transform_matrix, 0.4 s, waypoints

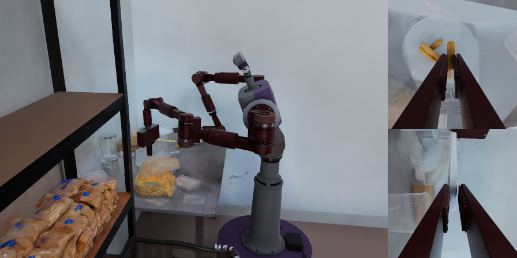R 570 -219 167, 95 29 4, -4 -1 100, 9. L 680 -14 90, -1 0 -100, -32 -95 0, 7. Base. Camera 181 1732 900, 13 -93 -34, -99 -14 0
right matrix: -0.295 -0.040 0.955 0.570 0.955 -0.015 0.295 -0.219 0.002 0.999 0.043 0.167; gripper: 0.009
left matrix: 0.947 -0.321 -0.013 0.680 -0.321 -0.947 -0.001 -0.014 -0.012 0.005 -1.000 0.090; gripper: 0.007
base: 0.000 0.000 0.000

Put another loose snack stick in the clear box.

right matrix: -0.297 -0.040 0.954 0.570 0.955 -0.013 0.297 -0.219 0.001 0.999 0.042 0.167; gripper: 0.000
left matrix: 0.948 -0.318 -0.005 0.683 -0.318 -0.948 -0.002 -0.013 -0.004 0.004 -1.000 0.072; gripper: 0.017
